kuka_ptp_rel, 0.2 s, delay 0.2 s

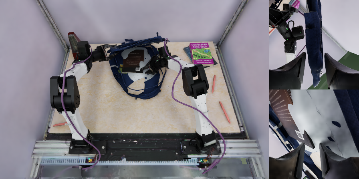R joints 19 140 106 -19 -28 58, 508 -23 26, 34 62 -71, -37 -61 -70, 31. L joints 0 111 77 10 49 -113, 509 157 235, 60 -75 -27, 65 26 72, 40. Camera -151 17 956, 48 3 -88, 0 -100 -3

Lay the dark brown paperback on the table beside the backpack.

R: PTP_REL {A1 -0.02, A2 1.18, A3 2.21, A4 -1.73, A5 -0.49, A6 -0.94}
R: GRIP(32.6)
L: GRIP(14.9)
